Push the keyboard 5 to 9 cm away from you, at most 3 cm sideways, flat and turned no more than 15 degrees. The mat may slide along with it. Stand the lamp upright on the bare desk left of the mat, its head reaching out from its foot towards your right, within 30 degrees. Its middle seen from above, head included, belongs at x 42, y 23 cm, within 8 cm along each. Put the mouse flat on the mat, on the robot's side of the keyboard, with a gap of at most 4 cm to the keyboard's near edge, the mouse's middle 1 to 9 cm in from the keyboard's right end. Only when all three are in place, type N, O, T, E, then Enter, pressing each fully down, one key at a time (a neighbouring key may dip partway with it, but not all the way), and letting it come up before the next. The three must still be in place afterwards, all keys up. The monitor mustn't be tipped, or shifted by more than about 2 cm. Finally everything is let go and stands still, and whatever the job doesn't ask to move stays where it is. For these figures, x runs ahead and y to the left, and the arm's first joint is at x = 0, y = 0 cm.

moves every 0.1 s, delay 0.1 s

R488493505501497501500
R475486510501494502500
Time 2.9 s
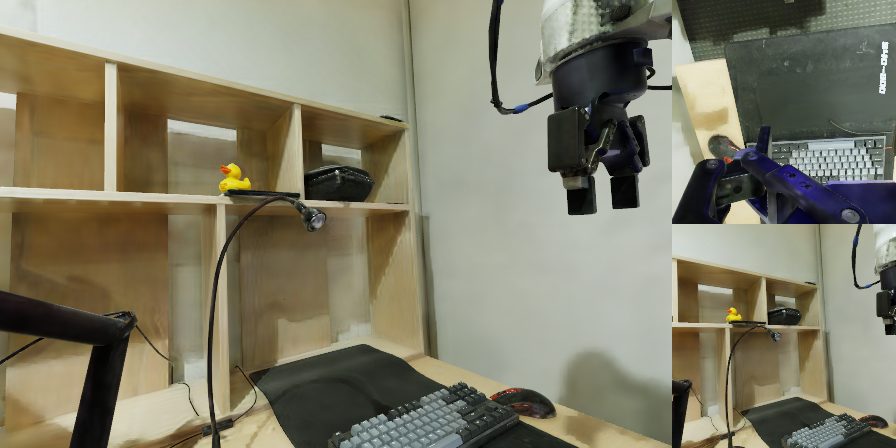C496 R576498331505600508410508456088e625429217

R463479515502492503500
R465481514501493503500
R462480516501492503500
R460479518501491504500
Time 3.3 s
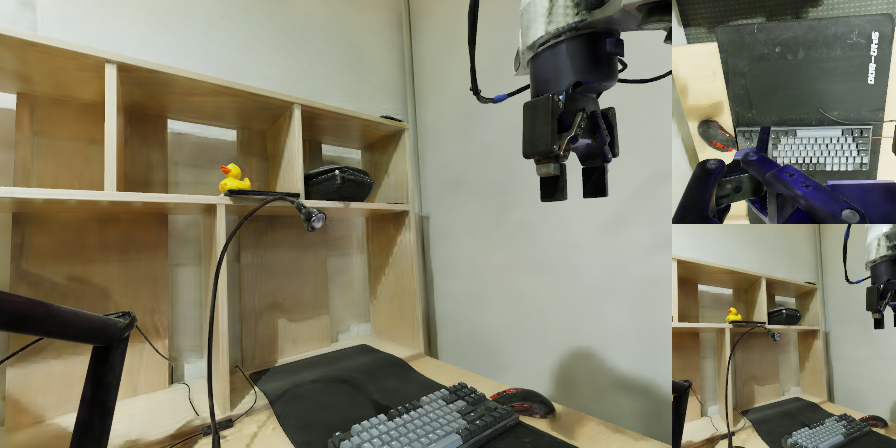C496 R569494333503599510413507452088e624428220

R456476520501490504500
R463480517501492504500
R462480517501491503500
R460479518501491504500
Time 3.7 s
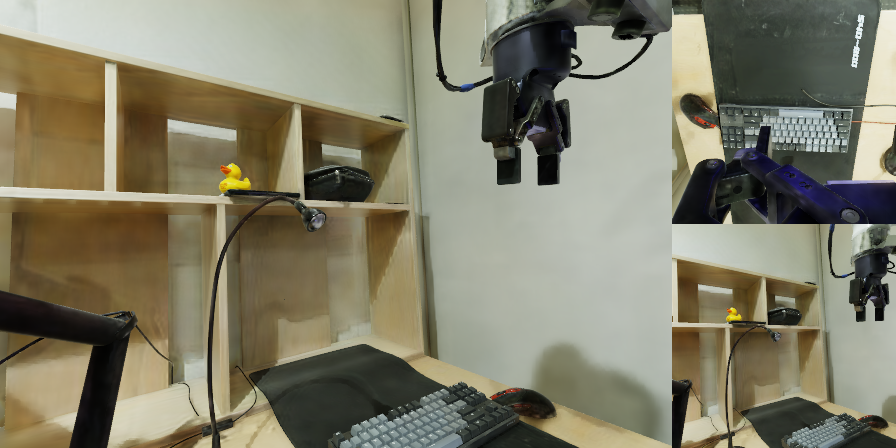C496 R559488337499599511416506445088e622425226

R455476519501490504500
R463480516501492504500
R461480517501491504500
R459479518501491504500
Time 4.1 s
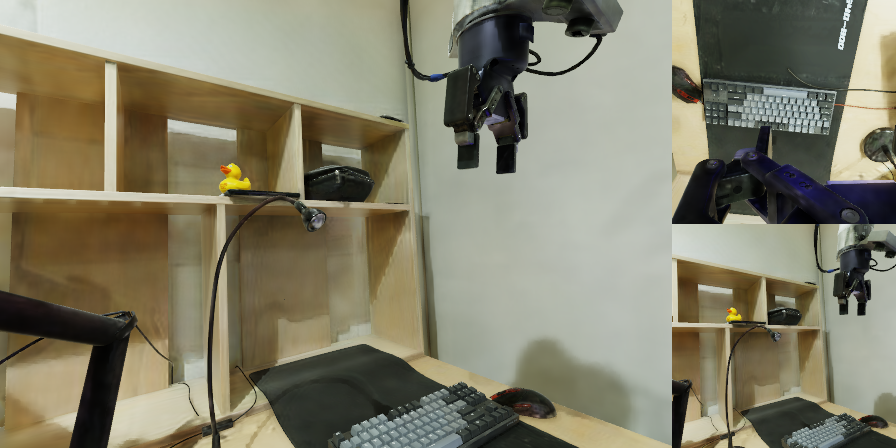C496 R549483341496599513421504439088e619423232

R455477520501490504500
R462481516501492503500
R460482517501491503500
R458483518501490504500
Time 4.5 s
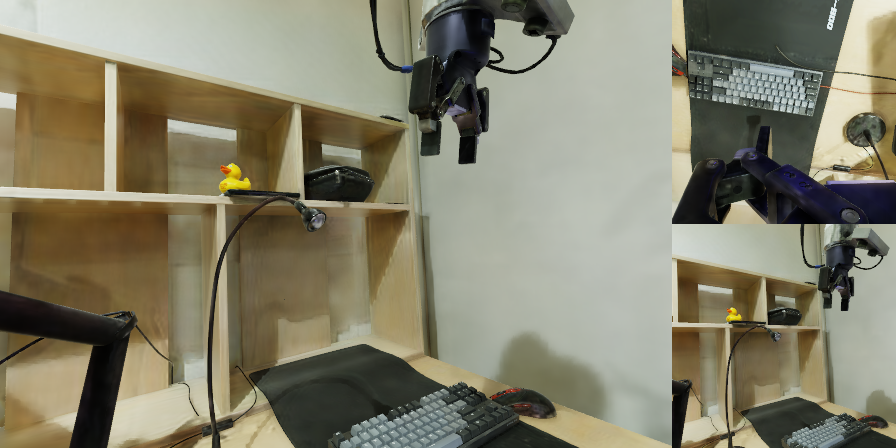C496 R539478345492599514425503433088e615421238

R453481520501489505500
R462485517500492504500
R460487518501492504500
R457488518501491504500
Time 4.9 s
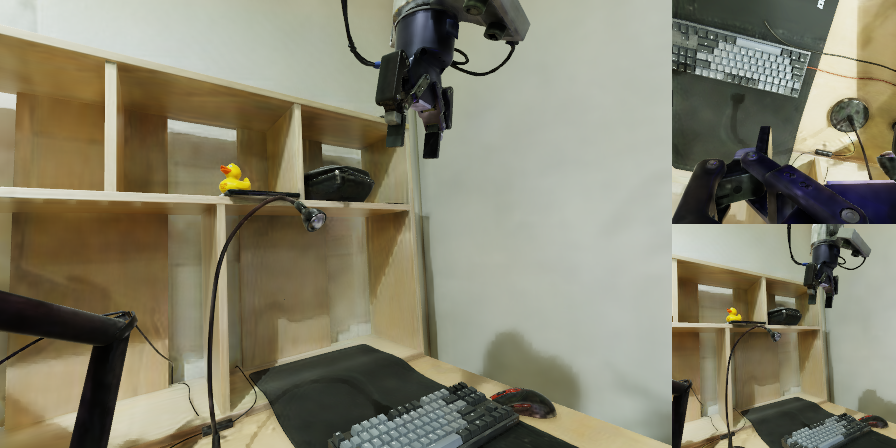C496 R529474349488598514431502428088e610420244

R451487520501489504500
R460489516501491503500
R458491518501491504500
R456492519502491504500
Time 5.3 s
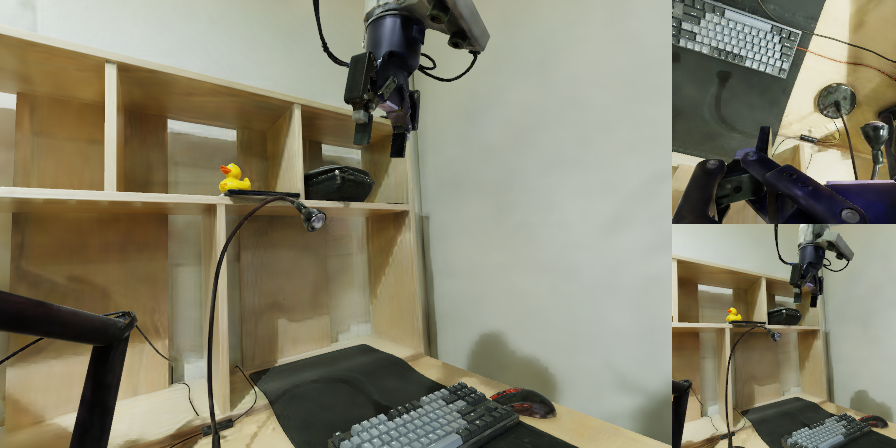C496 R518472353485598514437501422088e605420251

R451492521502490505500
R460493517501492504500
R458495517501491504500
R455496519502491504500
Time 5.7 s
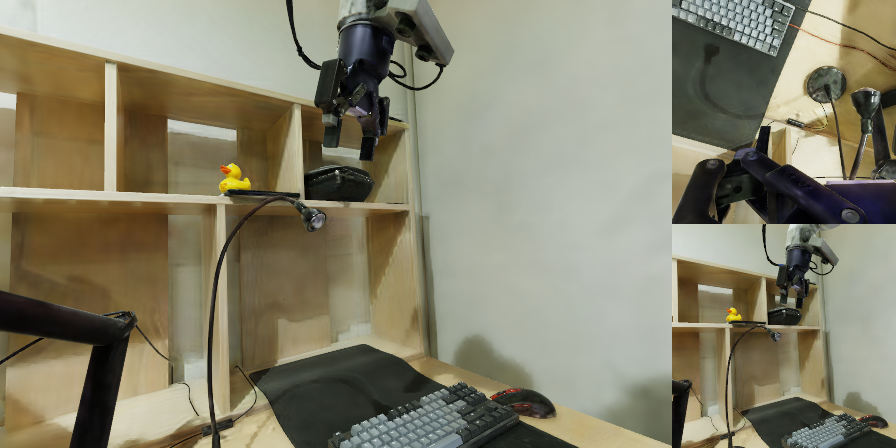C496 R507472357481597513443500418088e599421257

R450496520502490505500
R458496517502492504500
R456497518501491504500
R454497519502491505500
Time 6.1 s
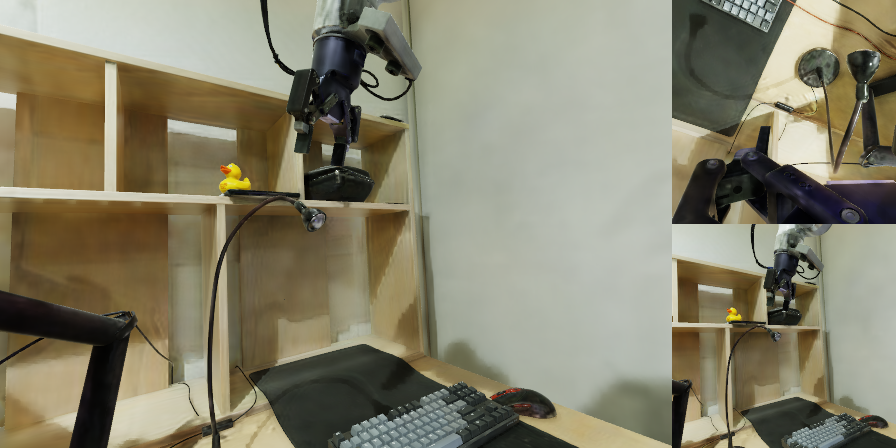C496 R496472361478597513449500414088e592422264

R451496521502490505500
R458497518502492504500
R461497517501492504500
R465496515501493504500
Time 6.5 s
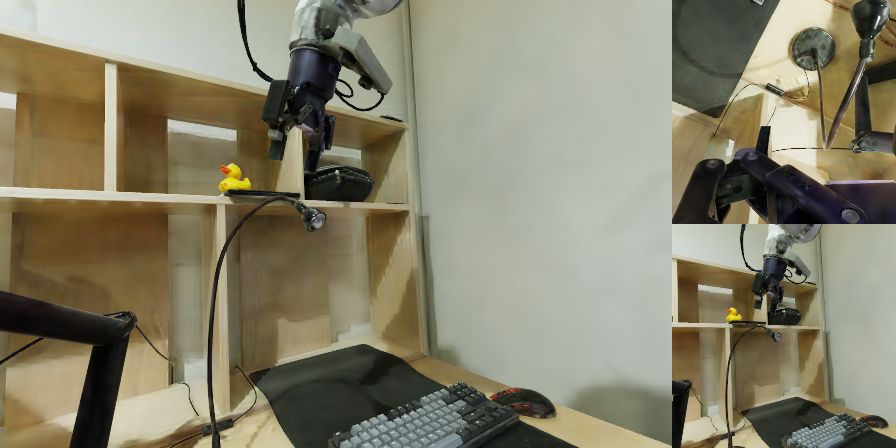C496 R485473365474596513456500410088e586425270

R468495513501493504500
R471495511501494504500
R475495509501495503500
R479495508501495503500
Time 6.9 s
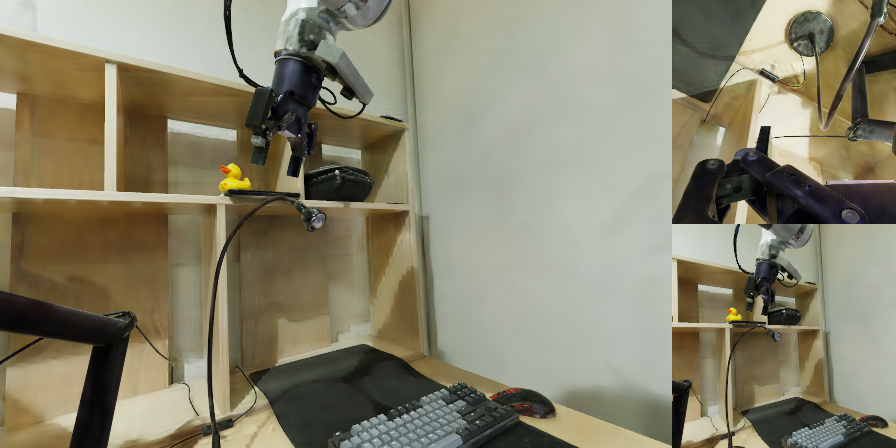C496 R478473368472595512460500408088e581428275

R481494506501496502500
R483495505501496502500
R484495504500496502500
R485495504500496502500
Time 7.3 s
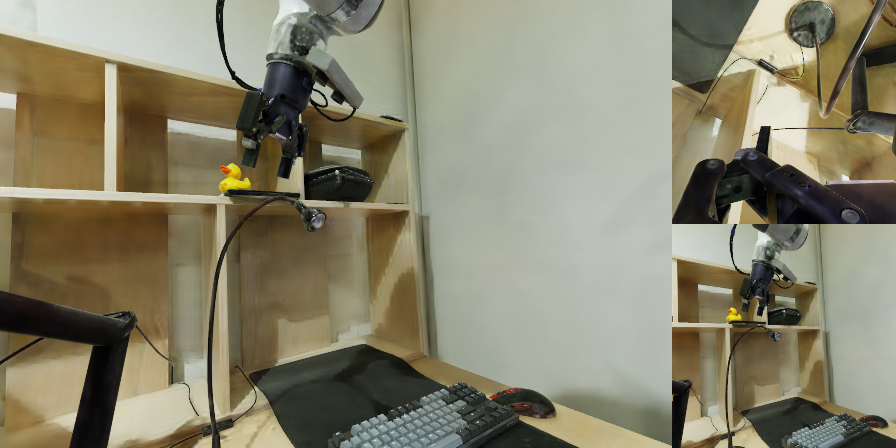C496 R474473370470595512462500407088e578430277

R487496503500496502500
R490496502500497502500
R493496500
R495495499
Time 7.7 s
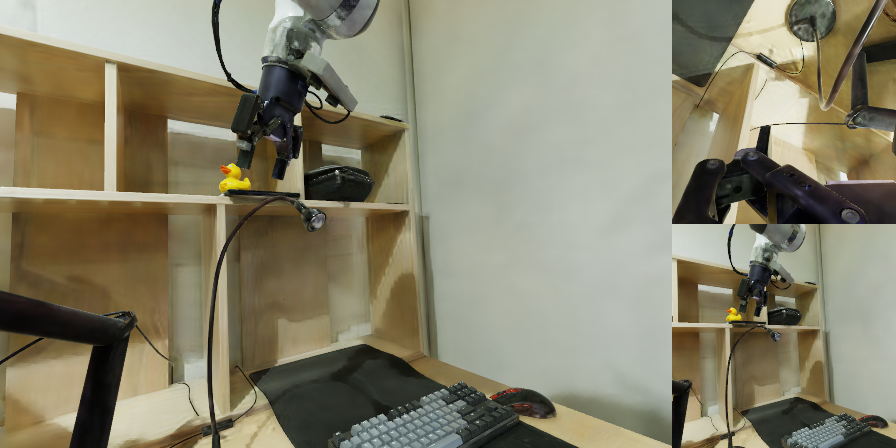C496 R472473371469594512463500407088e577431279

R495495499
R495495499
R496496499
R497498500
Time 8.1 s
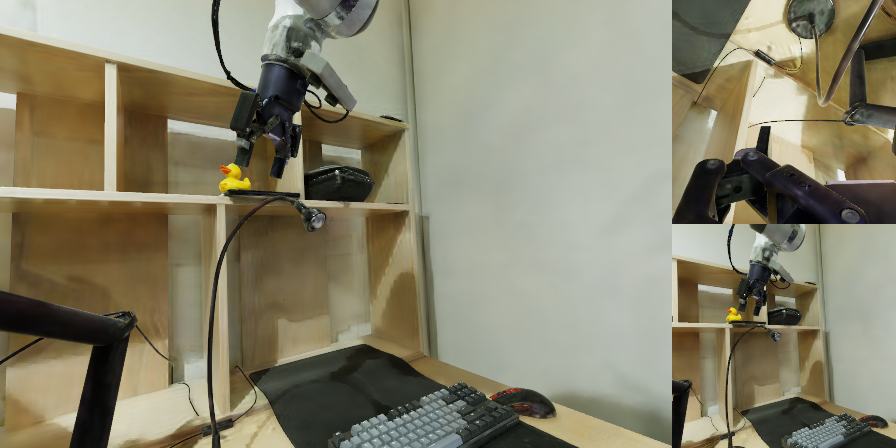C496 R471472371468594512464500407088e577431279

hold
hold
hold
hold
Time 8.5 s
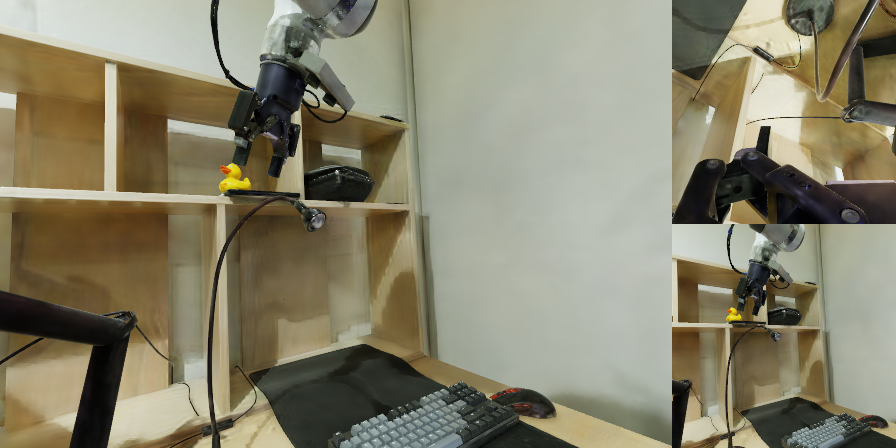C496 R470472371467594512465500406088e576432279

R502500499
hold
hold
R497513499500501499488
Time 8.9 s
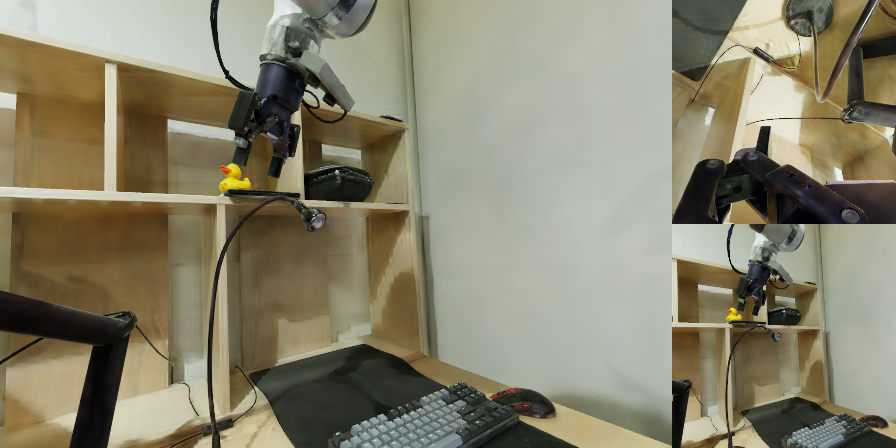C496 R470472371468594511465500406088e576432279

R492526499500502499488
R488538498500502500479
R485545500501503500488
R486543501501504501479
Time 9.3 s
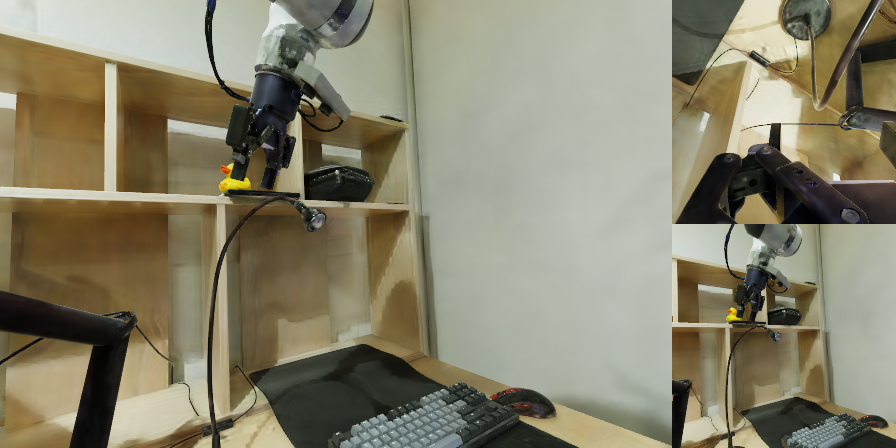C496 R468478370469594510466499406069e575432280

R488539501501504501489
R491529501502504501481
R494522502502504501490
R495517502502504501483
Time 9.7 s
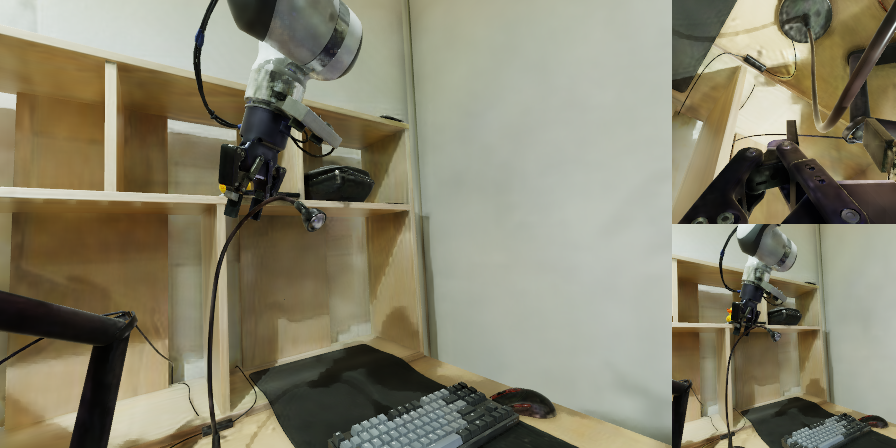C496 R464490371469595510465498406048e573434281

R496516503502503501492
R497512502502503501460
R498508502502503501465
R499505501502503501467
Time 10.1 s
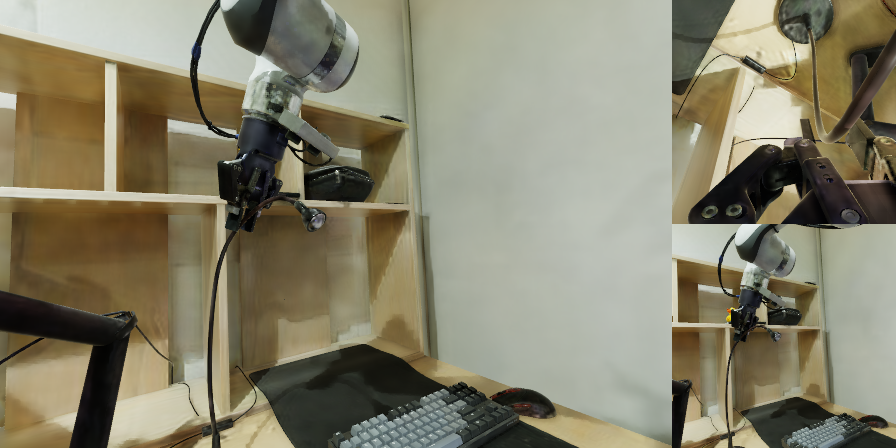C496 R463493371469595510465498406027e572435282

R500502501502503501478
R500502501502503501488
R500502501502503501491
R500502500502502501491
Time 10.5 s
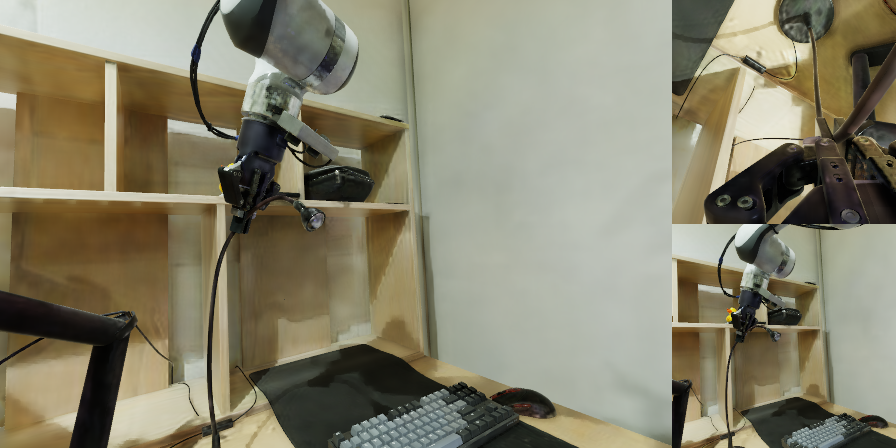C496 R463494371469594510464498407009e572435282

R501502499502501500491
R502503499
R503503499
R503503500
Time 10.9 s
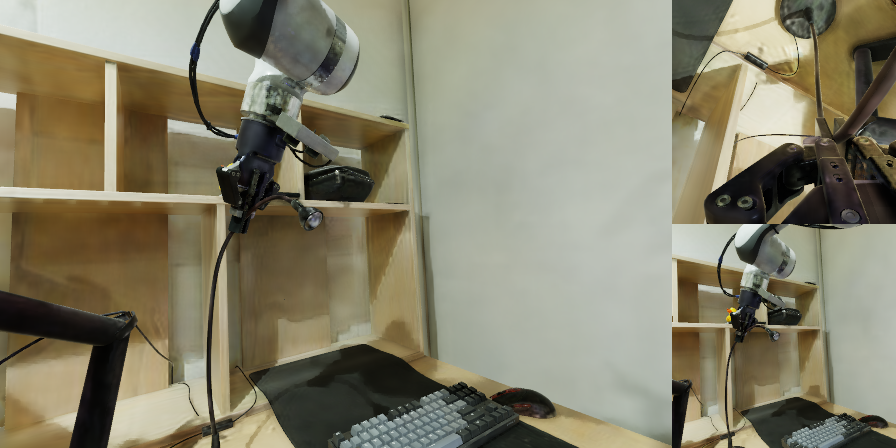C496 R462494371468594512463499407009e572434281

R502503500
R496497499
R491491498
R486483498
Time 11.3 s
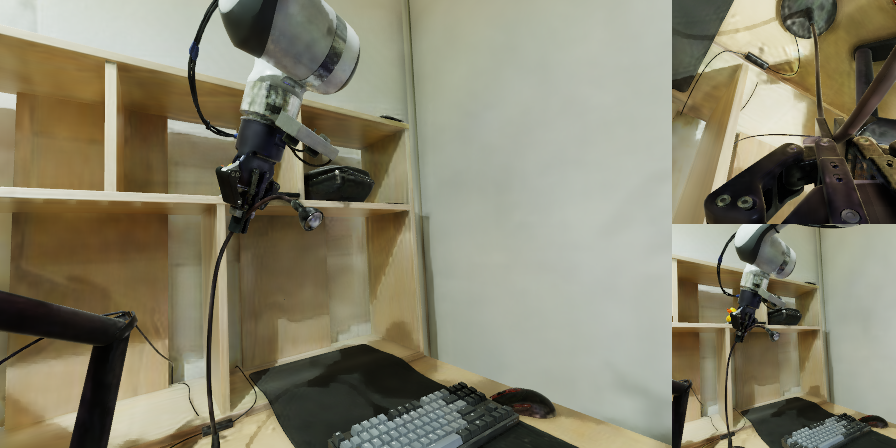C496 R462494371468594513462499407009e572434281

R481476498
R478468498
R476461500
R481462503
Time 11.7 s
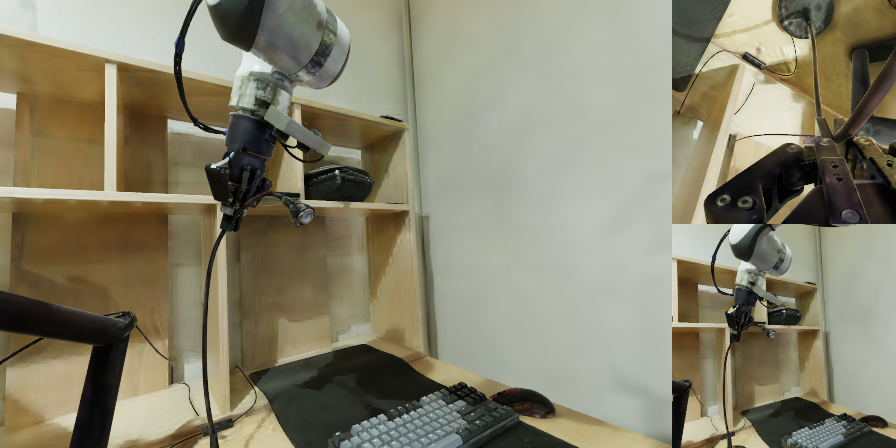C496 R459493369470595512463500407009e571435281

R486465505
R490469506
R492472506
R493474505
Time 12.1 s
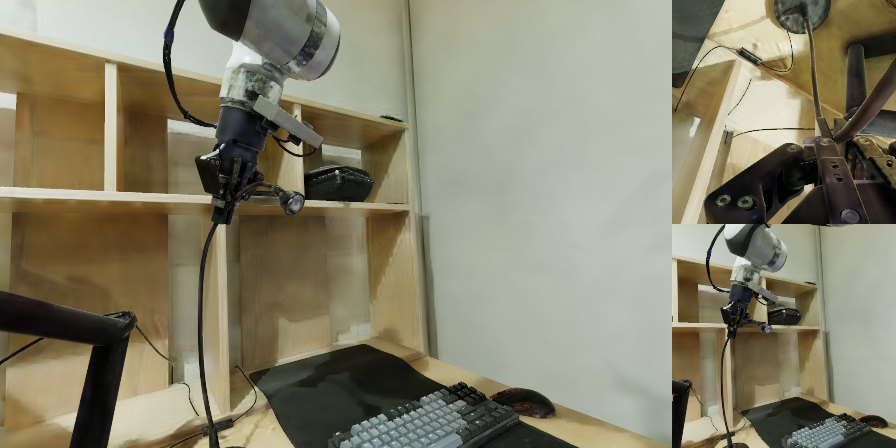C496 R457490368470595512463500407009e568437282

R494474504
R494474504
R494474505502500503491
R493476505502500504491
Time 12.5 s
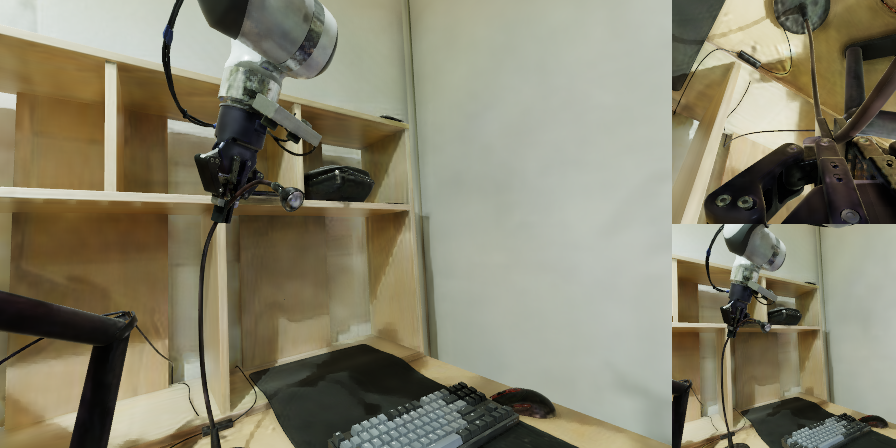C496 R456489368471595511463499407009e567438283

R494480504502500503491
R496487502
R498495500
hold
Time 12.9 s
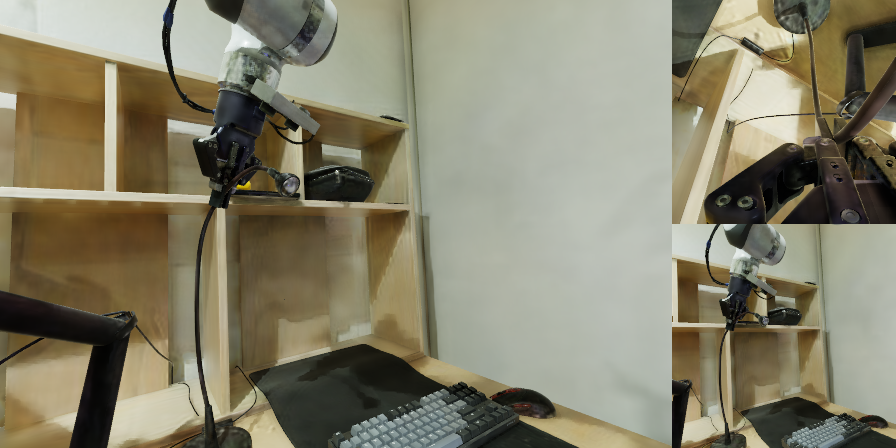C496 R455483370469594513463500407009e567438284

R500503500
R501503500
hold
hold
